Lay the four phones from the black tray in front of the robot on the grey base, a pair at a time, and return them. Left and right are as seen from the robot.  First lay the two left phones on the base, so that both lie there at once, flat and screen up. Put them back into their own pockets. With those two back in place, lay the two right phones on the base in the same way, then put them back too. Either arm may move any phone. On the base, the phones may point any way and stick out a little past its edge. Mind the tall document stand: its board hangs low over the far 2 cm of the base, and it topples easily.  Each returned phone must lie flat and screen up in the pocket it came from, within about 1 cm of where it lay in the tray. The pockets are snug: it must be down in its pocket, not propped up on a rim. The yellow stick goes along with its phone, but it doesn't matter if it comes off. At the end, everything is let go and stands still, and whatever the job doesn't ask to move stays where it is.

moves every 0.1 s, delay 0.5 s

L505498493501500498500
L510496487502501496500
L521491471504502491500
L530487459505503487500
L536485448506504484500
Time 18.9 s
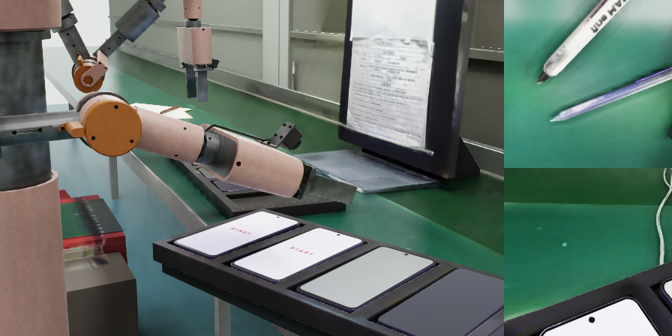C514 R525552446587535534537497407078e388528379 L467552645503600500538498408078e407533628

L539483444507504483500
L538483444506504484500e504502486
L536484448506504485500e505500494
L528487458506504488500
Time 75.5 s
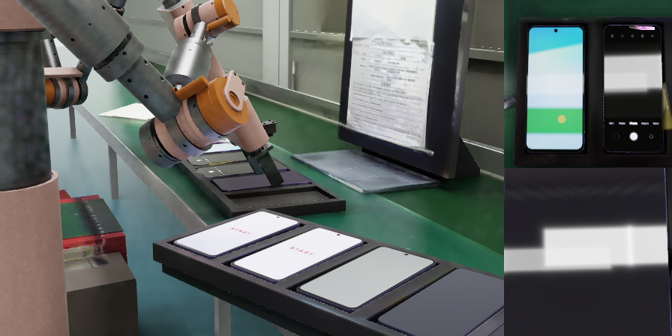C514 R507573538546587517533501406075e475536448 L479534597545588518534502406079e405540588

hold
hold
hold
hold
hold
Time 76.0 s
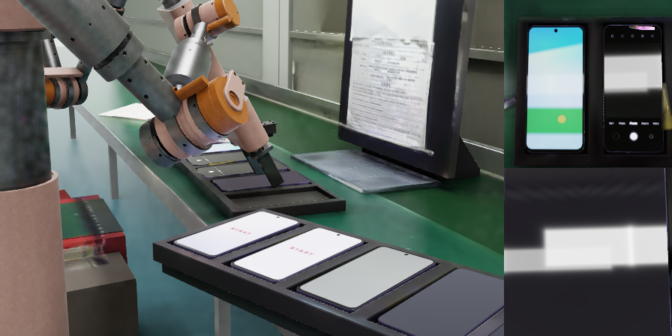C514 R507573538546587517533501406075e475536448 L479534597545588518534502406079e405540588

R500493500
R500486500
R500475501
R498466502
R491454505
R485445507e512479528
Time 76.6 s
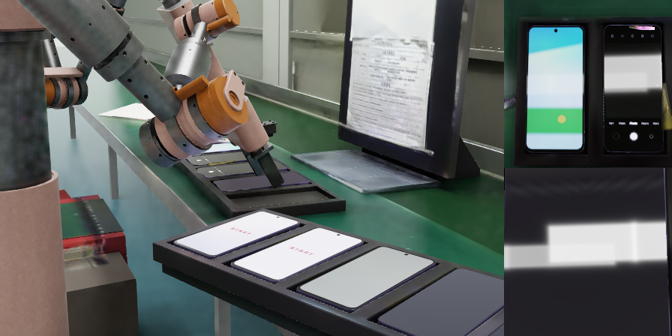C514 R507573538546587517533500406078e475536448 L479534597545588518534502406079e405540588

R482446508500501499500e512476530
R483450508
R485460507
R489467506
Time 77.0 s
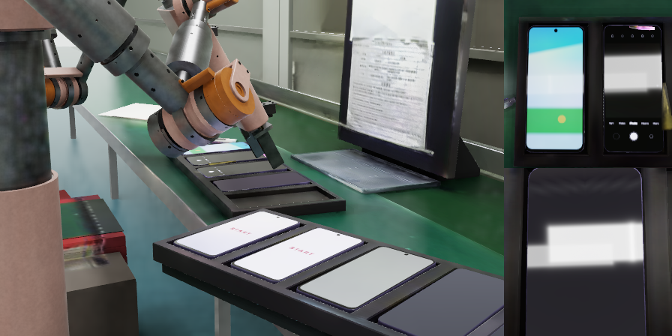C514 R507562538546587516532500405078e477533452 L479534597545588518534502406079e405540588

R492478504
R495485503
R498494501e506494503
R499498501e506496500
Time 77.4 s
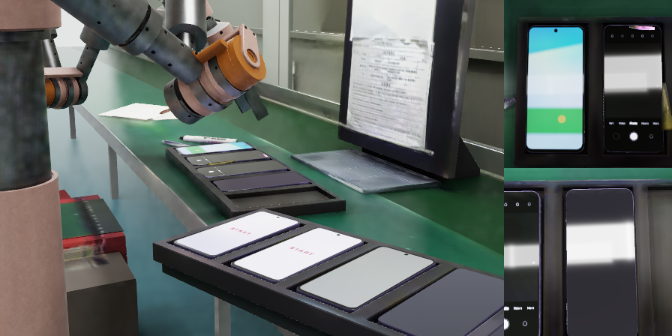C514 R500542540547587515532499405078e481525464 L479534597545588518534502406079e405540588

hold
hold
hold
hold
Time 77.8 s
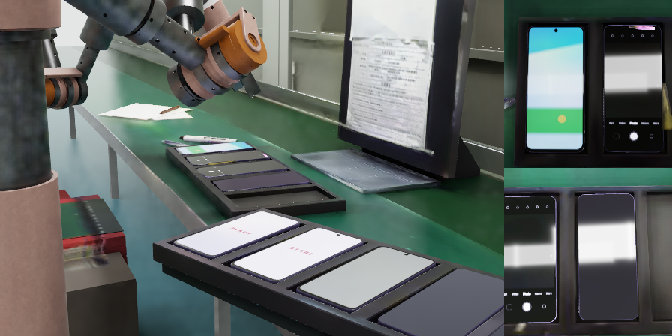C514 R497534542547587515532500405078e481520469 L479534597545588518534502406079e405540588

hold
hold
hold
hold
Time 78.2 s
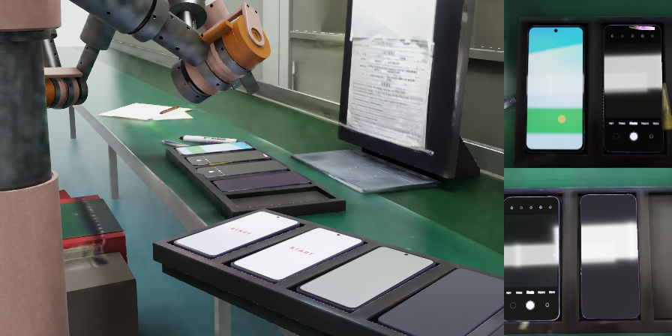C514 R497533542547587516532500405078e482519469 L479534597545588518534502406079e405540588

hold
hold
hold
hold
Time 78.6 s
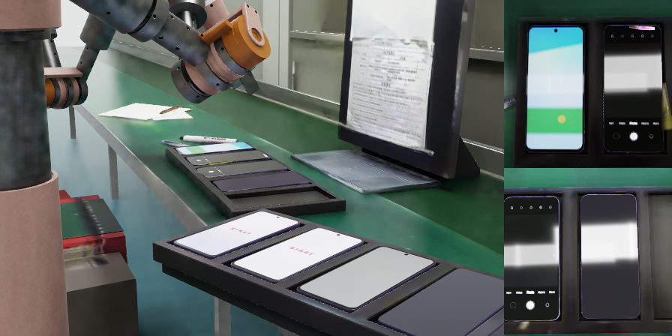C514 R497533542547587516532500405078e482519469 L479534597545588518534502406079e405540588

hold
